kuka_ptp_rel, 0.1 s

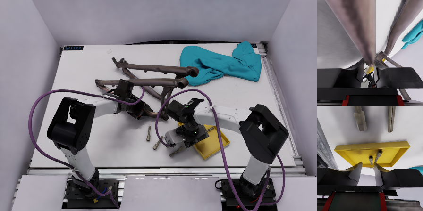R joints 49 100 64 -59 6 -65, 214 -136 48, 4 -14 -99, 90 43 -3, 41. L joints -21 103 53 -11 17 -75, 334 88 29, 34 -44 -83, 66 -52 54, 28. Camera -176 24 953, 51 1 -86, 0 -100 -2

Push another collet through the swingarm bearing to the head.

R: PTP_REL {A1 1.93, A2 0.08, A3 0.94, A4 -0.56, A5 0.61, A6 -1.92}
R: GRIP(41.6)
L: GRIP(0.0)
